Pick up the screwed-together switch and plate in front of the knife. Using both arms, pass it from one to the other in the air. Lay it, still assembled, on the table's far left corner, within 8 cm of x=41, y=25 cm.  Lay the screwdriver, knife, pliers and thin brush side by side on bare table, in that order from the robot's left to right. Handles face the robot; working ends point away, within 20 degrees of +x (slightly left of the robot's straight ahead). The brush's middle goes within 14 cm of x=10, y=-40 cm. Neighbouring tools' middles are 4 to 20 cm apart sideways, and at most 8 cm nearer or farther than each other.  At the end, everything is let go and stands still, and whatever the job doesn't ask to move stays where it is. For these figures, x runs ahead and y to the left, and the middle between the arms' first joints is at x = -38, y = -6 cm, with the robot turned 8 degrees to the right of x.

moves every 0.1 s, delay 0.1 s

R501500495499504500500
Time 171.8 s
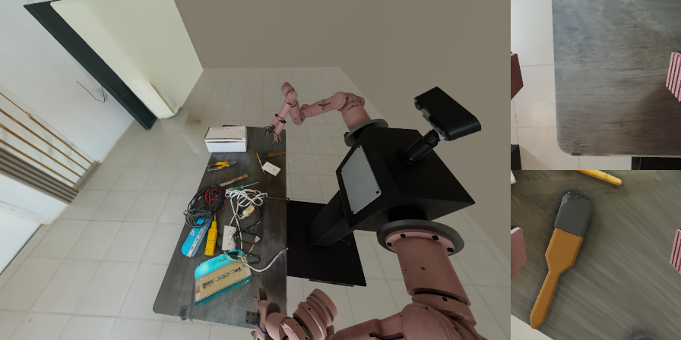C553 R523692447470595500447484583082e572664472 L501695228476597500510502599081e544667201

R503501490499509500500
R504501477497518501500
R506501466496525501500e484500474
R507501454495532502500e480497467
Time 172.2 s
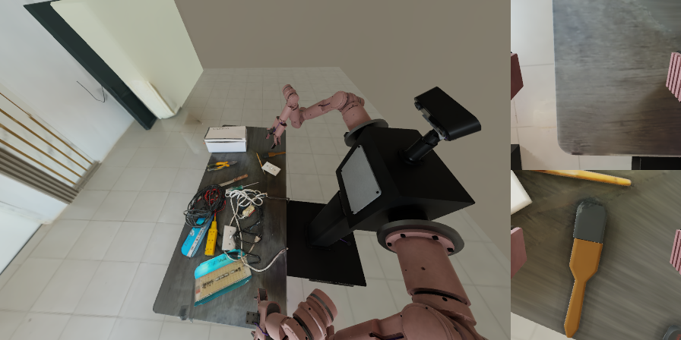C553 R524692438470595503472488595082e567664464 L501695228476597500510502599081e544667201

R507500451495538504500
R508500448495537505500
R509501451496538505500
R508508459497533506500
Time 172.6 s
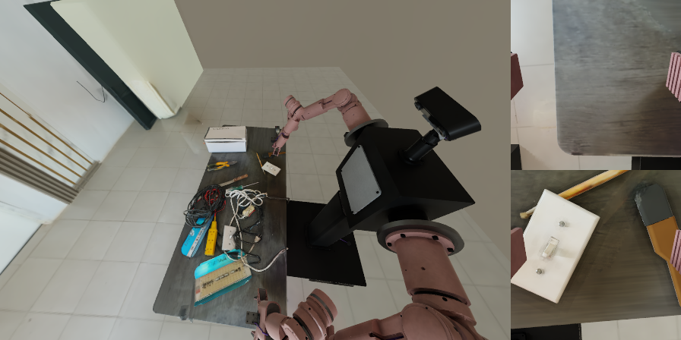C553 R528692417470594514532496595082e559661450 L501695228476597500510502599081e544667201

R508514466499527505500
R507522477499516502500e505508480
R504527489500508501500
R504521497501504500500
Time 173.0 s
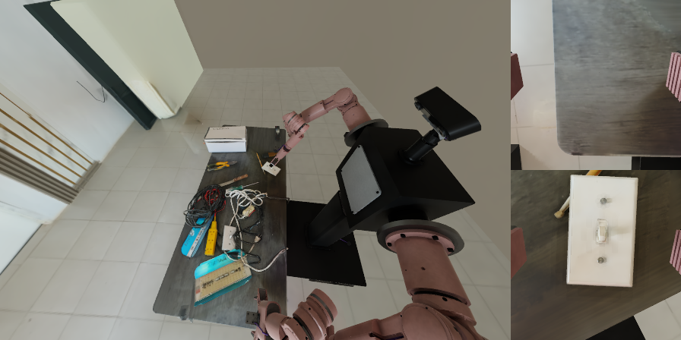C553 R529701407470593522559500581082e558661439 L501695228475597500510502599081e544667201

R503513500
R501506501e501500507
R501502501e498497505
hold
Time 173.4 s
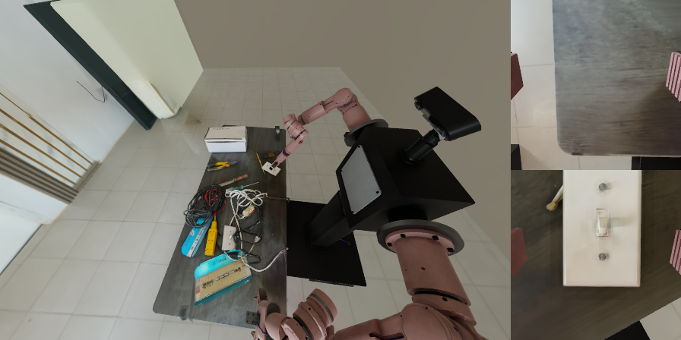C553 R530704406470593522559500581082e560663440 L501695228475597500510502599081e544667201

hold
hold
R502510500
R503519500
R504523502
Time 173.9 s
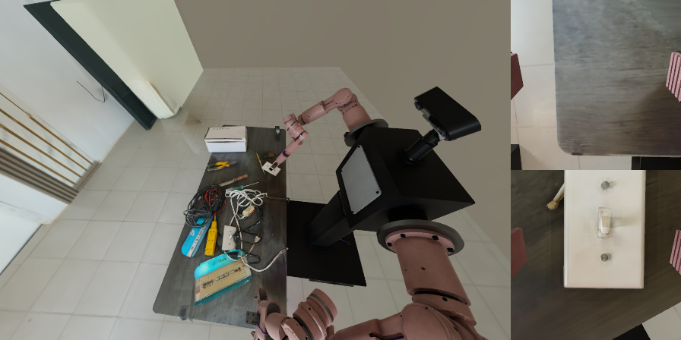C553 R530708406470593522559500581082e562664441 L501695228475597500510502599081e544667201

R503524501
R503523501500500500500
R503521501e508505510
R502517501e505503508
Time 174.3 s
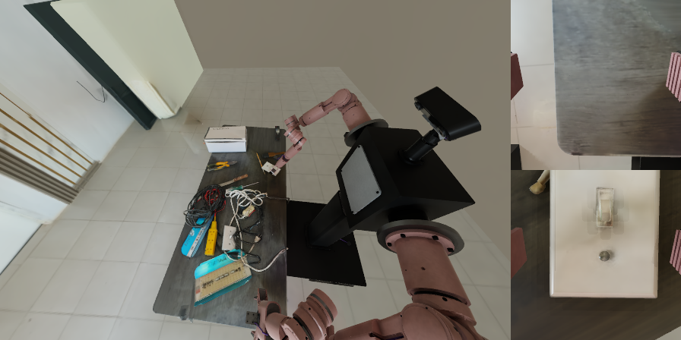C553 R531718406469593522559501581082e566668444 L501695228475597500510502599081e544667201

R501512502
R501506501
R501502500
hold
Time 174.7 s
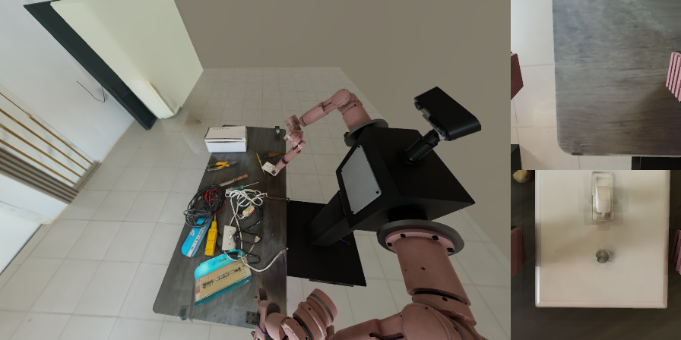C553 R531721406470593522559500581082e567669446 L501695228475597500510502599081e544667201

hold
hold
R500500501500500500474
R500500500500500500474
R500500500500500500482
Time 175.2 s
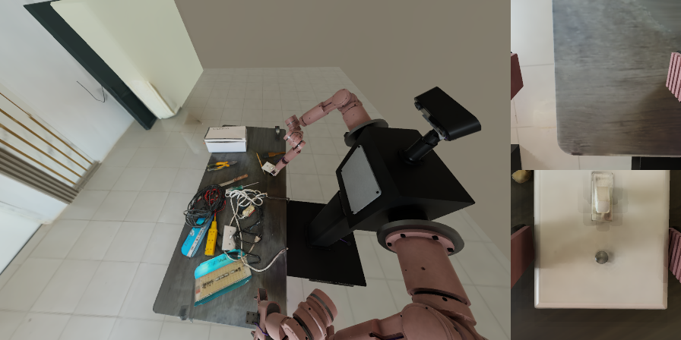C553 R531721407470593522559500581069e567669446 L501695228475597500510502599081e544666201

R500500501500500500488
R500500500500500500488
R500500500500500500488
R500493500 L500494506500503500500
R500486500 L500488513500506501500
R498472497499498501490 L500474528501513503500e478479502
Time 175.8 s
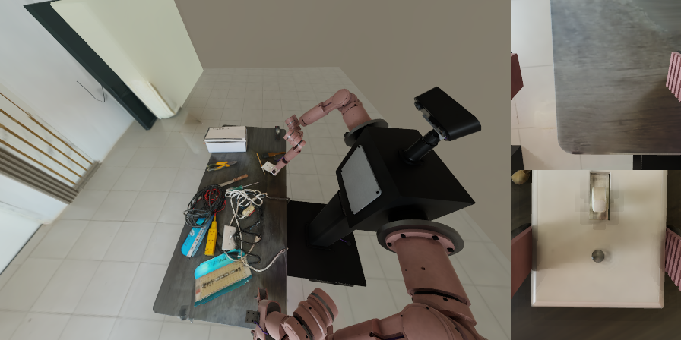C553 R531718407470593522559500581069e565667445 L501692231475597501514503599081e540663203

R496460493500495501490 L501463540501520503500e469468506
R487455480500484500490 L500466549501526505500
R480453468499474500490 L501471560503529505500
R475456456499465501490 L502483563504530504500e482478509
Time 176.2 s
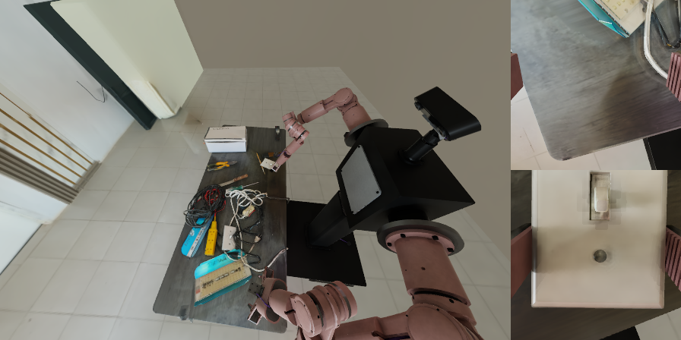C553 R527700399466593514538500592069e556657440 L501678253472595514550502587081e531655208

R472460446500458501490 L502494562504530504500e488483502
R474473443500456501490e481467497 L503499558503529504500
R476486443500455501490e488476500 L503499560504529503500
R479495447500456501490 L503500561504529502500
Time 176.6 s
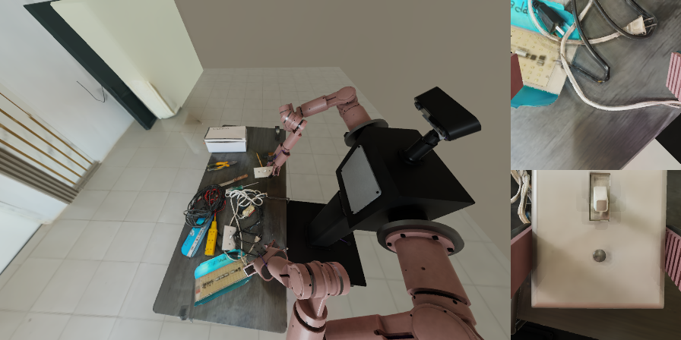C553 R517688376463593491478500597069e548645437 L502677277477592531581501558081e526650213

R482498446500456500490 L503500561504529501500
R486500448500456500490 L504499560505529501500
R488500449500456500490 L504499560505528501500
R490499457500461499490 L503500552504524499500
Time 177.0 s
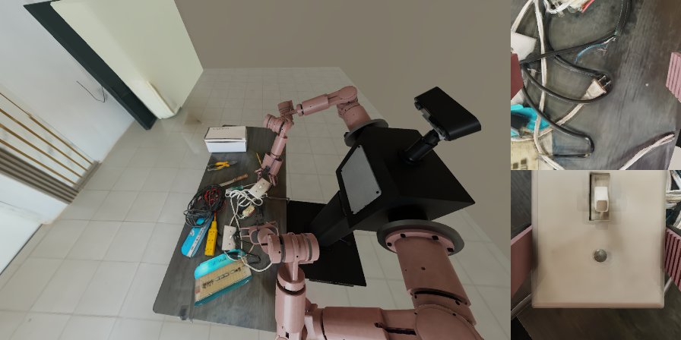C553 R509688350480592468414499551069e545639431 L503677308495589546599501510081e523647225

R493499463500467499490 L503499545504521499500
R495499475500478500490e500489472 L502498531503514500500
R498499485500488500490 L501499517501508499500
R500499493500494500490 L501499508500504500500
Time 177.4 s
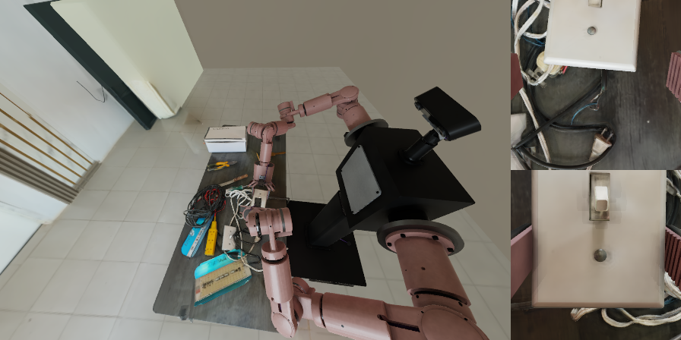C553 R507688339493593463402500518069e544633421 L504677321506587549599500488081e522643233

R500499498
hold
hold
hold
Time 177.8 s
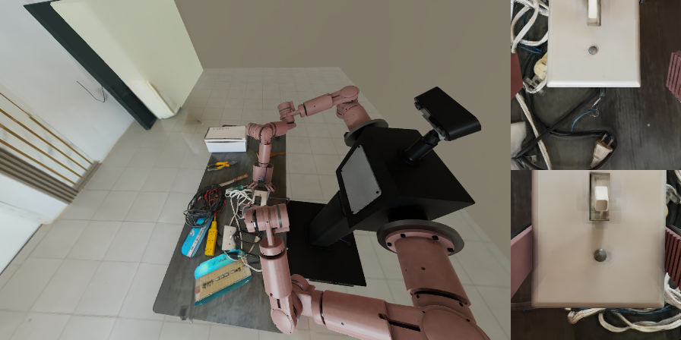C553 R507687338494593463401500515069e545632419 L505677322507587549599499486081e522642235

L500506504
L501511507
L502513508
L501513509501501499500
L502513509
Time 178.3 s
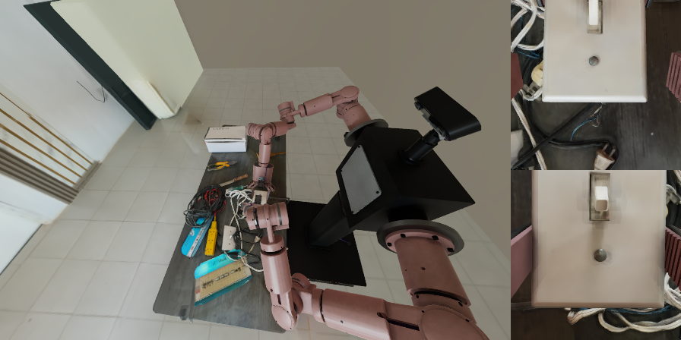C553 R507687338494593463401500515069e545632419 L505681326508587549599500486081e522644236

L502513508
L502510506
L501507505
L500503503
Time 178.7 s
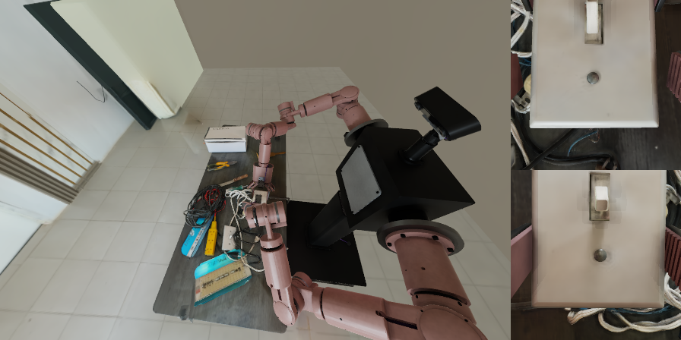C553 R507687338494593463401500515069e545632419 L505686329508586550599499485081e524646238

hold
hold
hold
L500501500500500500474
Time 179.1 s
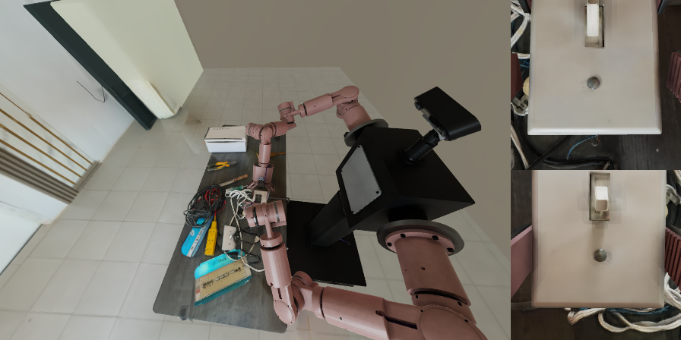C553 R507687338494593463401500515069e545632419 L505686329508586550599499485081e524646238

L500500500500500500474
L500500500500500500483
L500500500500500500488
L500500499500500500488
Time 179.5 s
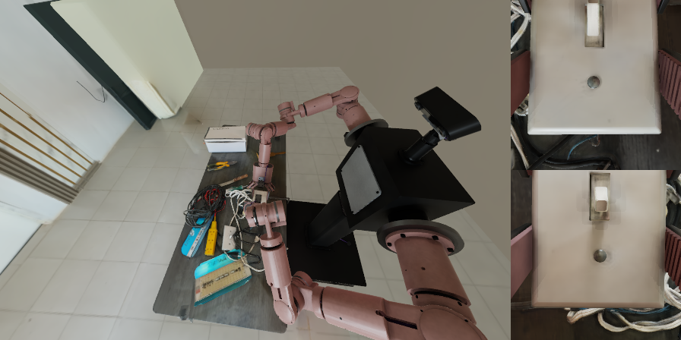C553 R507687338494593463401499515069e545632419 L505686329508586550599499485069e524646238

L500500500500500500488
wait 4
R500500500500500500514
R500500500500500500513
R500500500500500500510
hold
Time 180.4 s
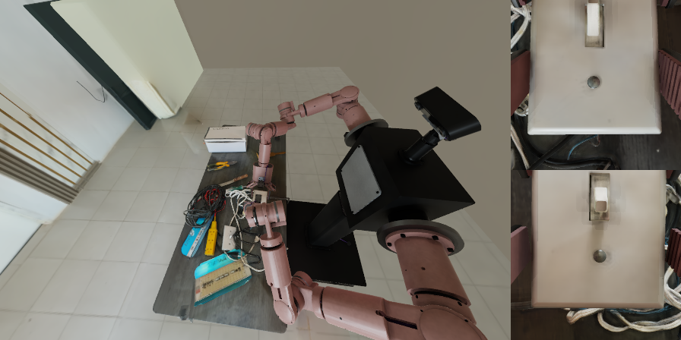C553 R507687338494593463401499515080e544632419 L505686329508586550599499485069e524646238

hold
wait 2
R500495500
R500489500
R496481503500503500500 L495500495500497500490
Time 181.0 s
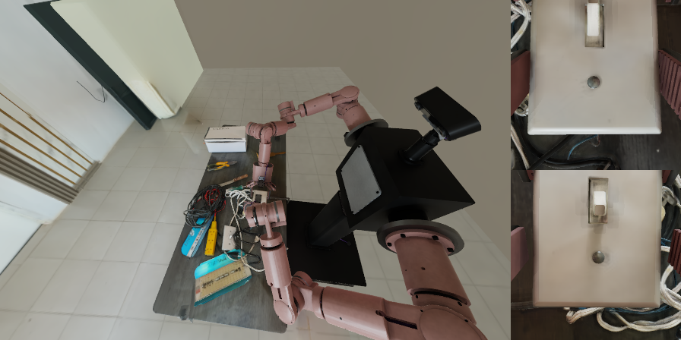C553 R506685338494593463401499515080e544631419 L505686329508586550599499485069e524646237

R492476506500506500500 L489500491500494500490
R481484514501514499500 L476501482500488501490
R471493522503522499500 L465500474500483500490
R463502533504530499500 L456500465500479500490
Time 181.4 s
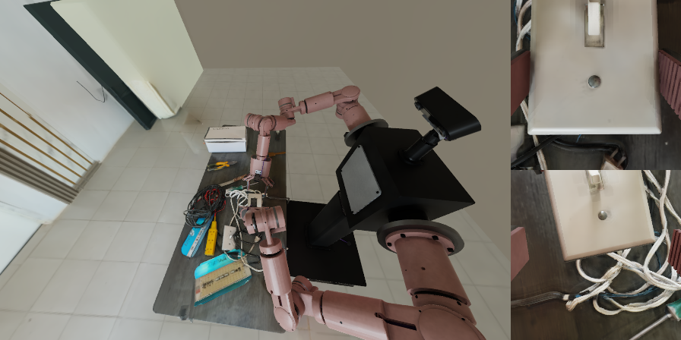C553 R499678343488593466407500536080e543626420 L496687322500587550600499503069e524648232

R458509542504536498500 L450500460500475500490
R462520545503537497500 L450501458500475500490
R467530546503538496500 L450500457500476500490
R475536538502531497500 L450500455500475500490
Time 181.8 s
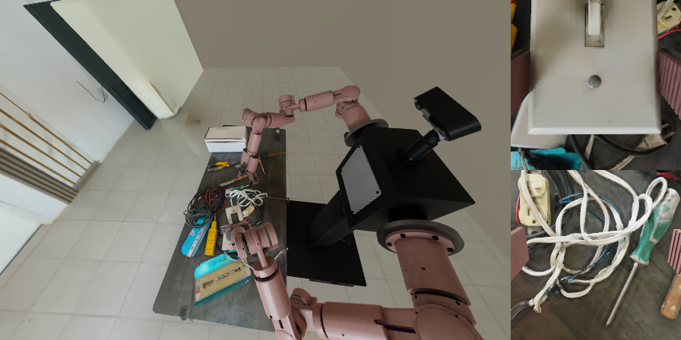C553 R482686363477596483443501582080e543627422 L474686304481586546592499540069e524649224

R483538529501524498500e504517498 L451500455500475500490
R490536519501515498500e504517496 L452500454500475500490
R496533509501507498500 L452499453500475500490
R499522504500503499500 L453500452500476500490
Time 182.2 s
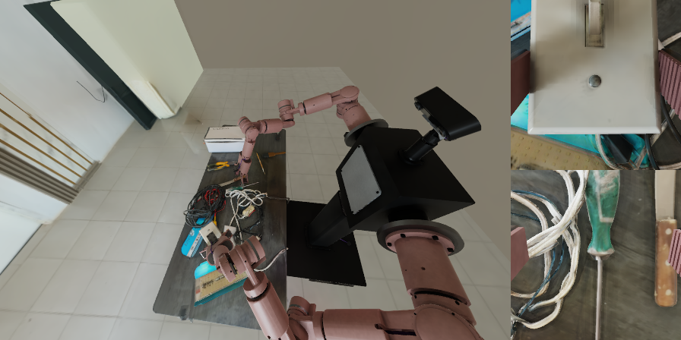C553 R476702372476597490465500594080e544632422 L452687283465587535569499572069e524647218

R501513500 L454499452500475501490
R501506500 L456506451499475500490
L456514450500476500490
L460526453500477500490
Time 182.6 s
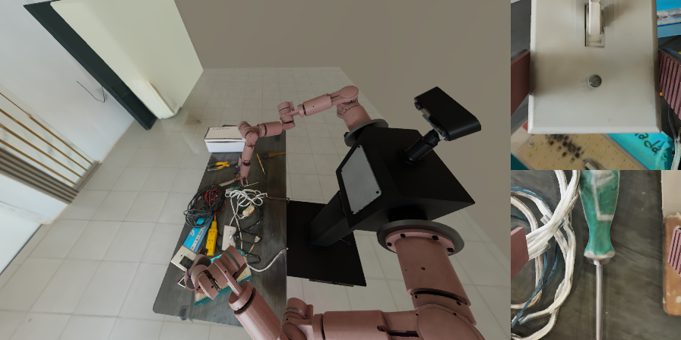C553 R476705372476597490465501594080e544634422 L432690262453586519536499593069e523644218

L464535456500478500490
L475540469500485500490
L484542479500490499490
L493540489500495499490
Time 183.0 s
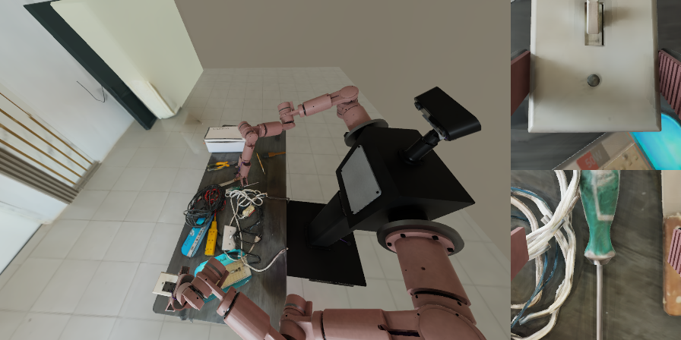C553 R476705372476597490465501594080e544634422 L421704247450586508513499599069e522644219

L499536497
L500525500
L501516500
L500509500
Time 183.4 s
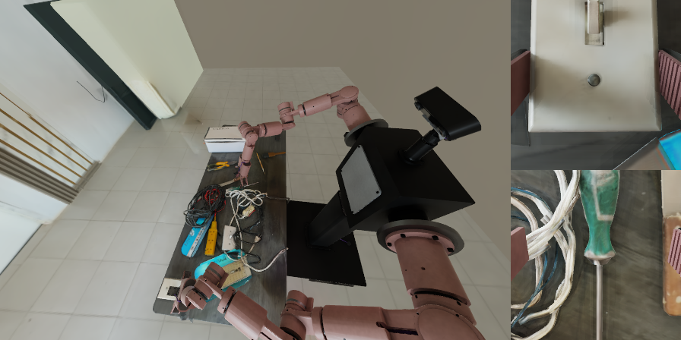C553 R476705372476597490465501594080e544634422 L419718246450586507511499599069e523646222

L500505500
L500502500
hold
hold
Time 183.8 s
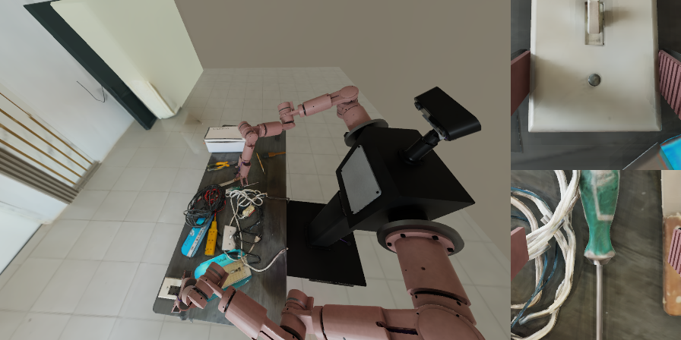C553 R476705372476597490465501594080e544634422 L419719246450587506510499599069e523646222

hold
R499500500500500500460 L500500500500500500514
R500500500500500500460 L500500500500500500513
R500500500500500500465 L500500500500500500510
R499500499500500500484
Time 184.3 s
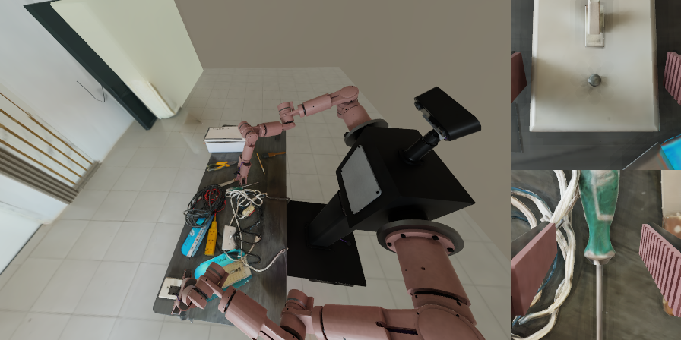C553 R476705372476597490465501594045e544634422 L419719246450587506510499599079e523646222

hold
hold
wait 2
R500507500 L500493500
R499515500 L500486500
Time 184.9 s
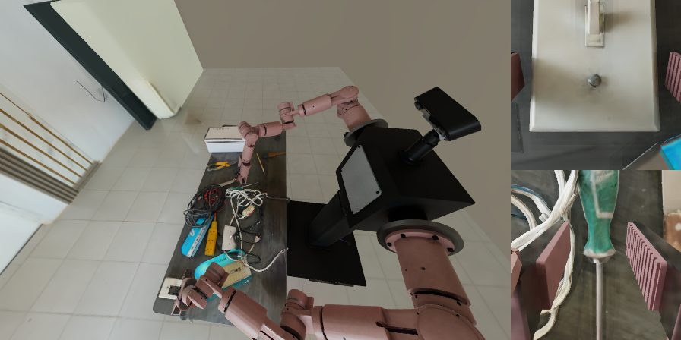C553 R476706372476596490466501594036e545635422 L420719246451587506511499599080e523646221

R500518500501500500500 L504472499
R500519500 L508459498
R500518500 L520456496
R500517500 L532456494
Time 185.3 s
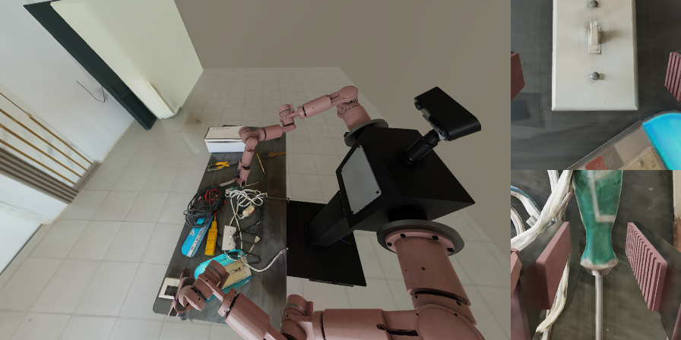C553 R476714372476597491466501594036e546637421 L425702245450587506511499599080e524646217

R500513500 L527470495
R501510500 L518482496
R501505500 L509492498
L501498499
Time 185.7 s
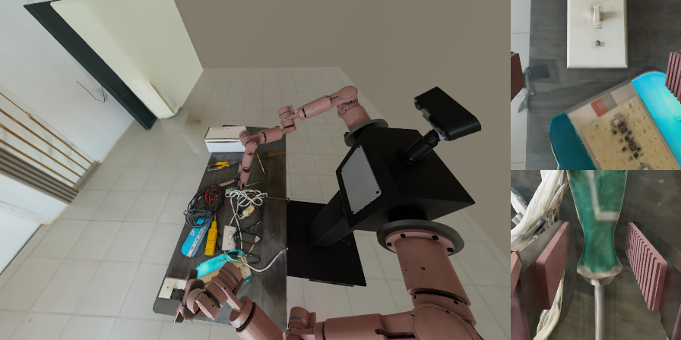C553 R476718372476597491466501594036e546638420 L433693244450586506511499599080e526649212

hold
hold
hold
R500500500500500501473
R500501500500500501473
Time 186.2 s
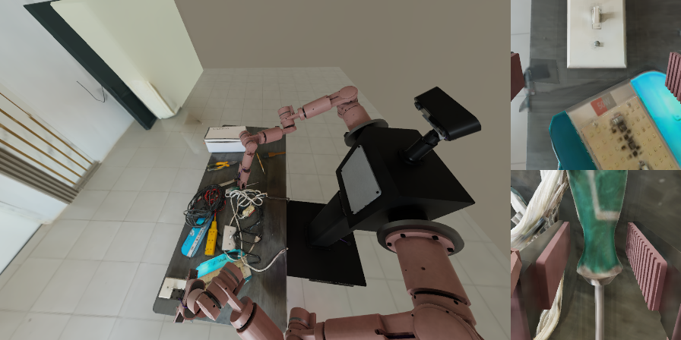C553 R476718371475596490465500594025e546639420 L433693244450586506511499599080e526649211

R500501501500501500484
R500500500500501500486
R499500500500500500486
R500500500500500500486
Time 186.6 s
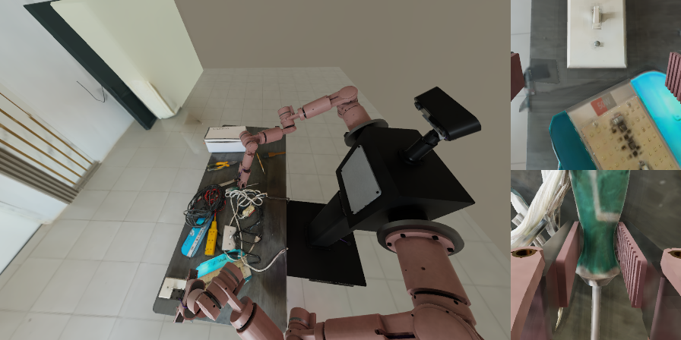C553 R475718372475596491466500594024e546639420 L433693244450586506511499599080e526649211

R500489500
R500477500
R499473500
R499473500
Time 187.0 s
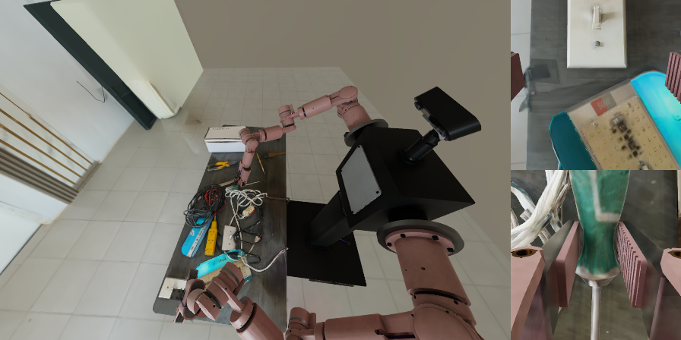C553 R476711372476597491466500594024e545637421 L433693244450586506511499599080e526649211

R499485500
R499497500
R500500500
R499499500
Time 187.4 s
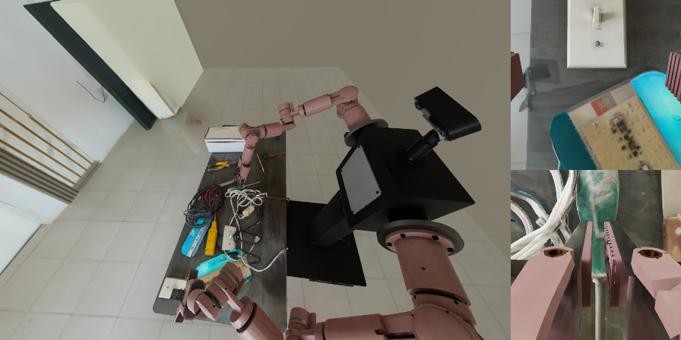C553 R476707372475596491466500594007e545635422 L433693244450586506511499599080e526649211

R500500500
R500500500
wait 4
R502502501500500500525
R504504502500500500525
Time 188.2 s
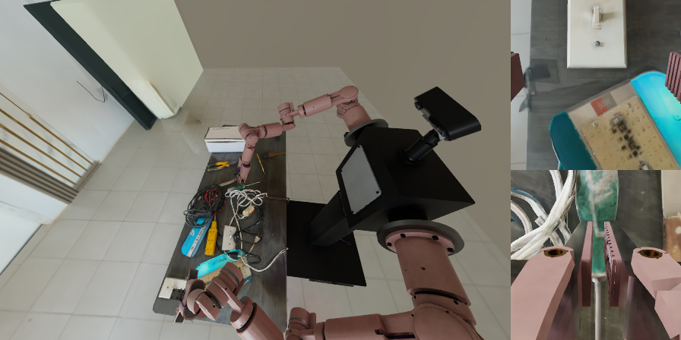C553 R476707372475596491466500594016e545636422 L433693244450586506511499599080e526649211

R504511502500500500515
R504518502
R504520502
R504520502
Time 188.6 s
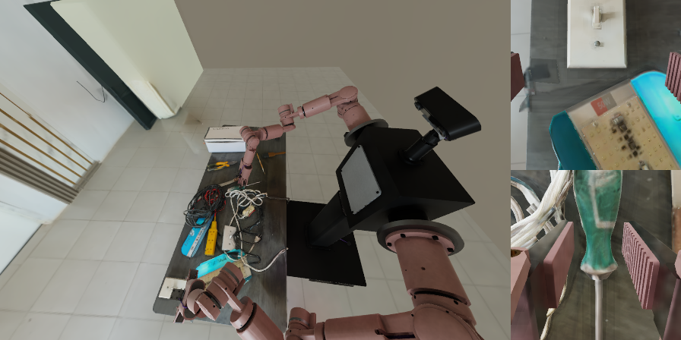C553 R478714373475596491466500594031e546639423 L433693244450586506511499599080e526649211

R503517502
R501513501
R500507500
hold
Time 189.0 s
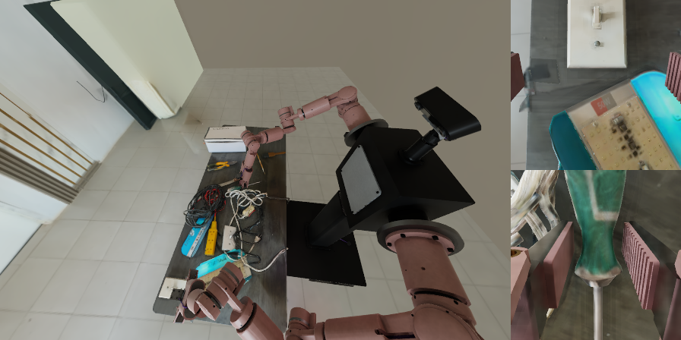C553 R478719373475596491466500594031e547642424 L433693244450586506511499599080e526649211

hold
hold
hold
R500500500500499500477
R500500500500499500477
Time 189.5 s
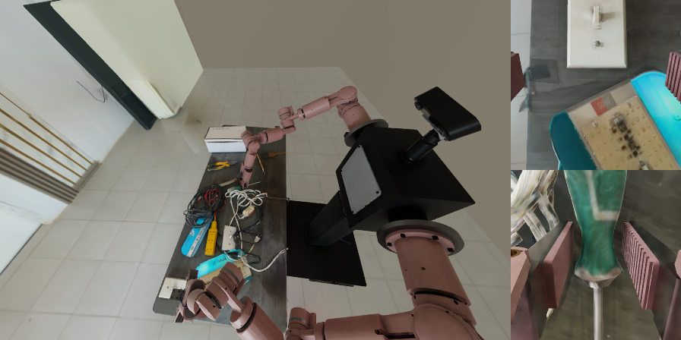C553 R478719373475596491465500594024e547642424 L433693244450586506511499599080e526649211

R500500500500500500485
R500500500500500500485
R500500500500500500485
R499496503
R498493507
R497487507
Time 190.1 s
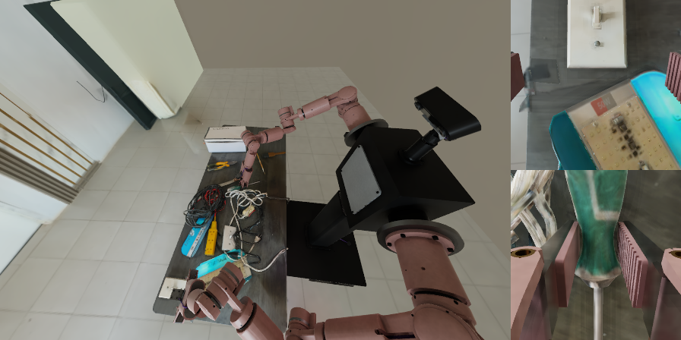C553 R478718375475597491466500594024e547641425 L433693244450586506511499599080e526649211

R497481505
R498477504
R499476503
R498486501
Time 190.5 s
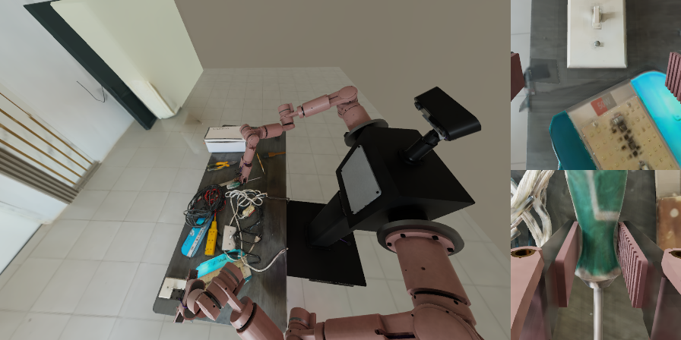C553 R478710377476597491465500594024e545639427 L433693244450586506511499599080e526649211

R499497500
hold
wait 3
R503494500500495500490
R505488500500490500490
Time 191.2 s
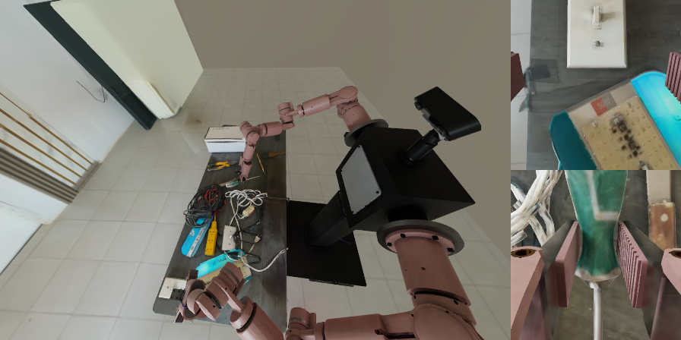C553 R478707376476597490462500593024e545637429 L433693244450586506511499599080e526649211

R511486501500478500490
R517486500500467500490
R521493502500461500490
R525498502500456500490
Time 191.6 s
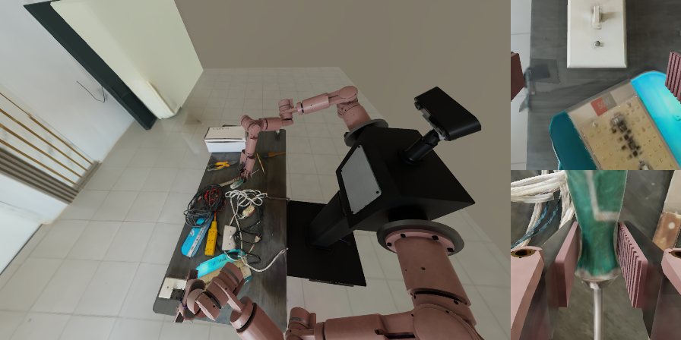C553 R484702376481596481429500571024e544637434 L433693244450586506511499599080e526649211

R526500503500455500490
R525501502500455500490
R525500502500456500490
R526500501500456499490
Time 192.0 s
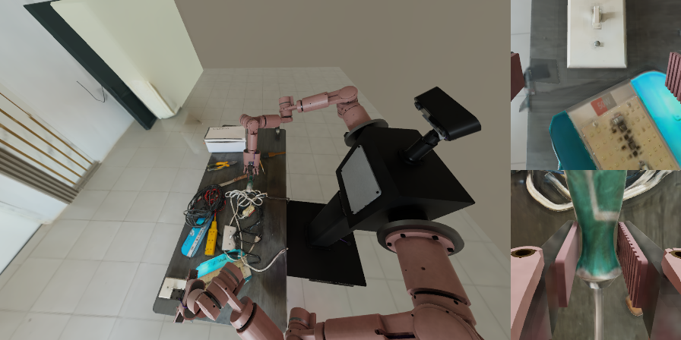C553 R497702377500596474400499496024e544636438 L433693244450586506511499599080e526649211

R525500501500455499490e497495487
R525499500499455500490e498495484
R526499499499455500490
R526500501500454500490
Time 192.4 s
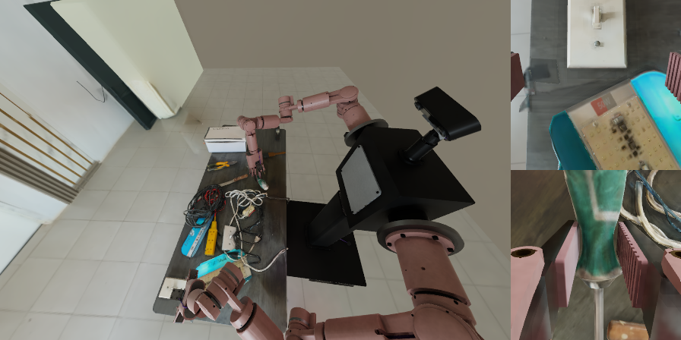C553 R508702378518596480428499431024e543633433 L433693244450586506511499599080e526649211

R525500501500455500490
R525501501500456500490
R521511500501464500490
R516521500501472500490
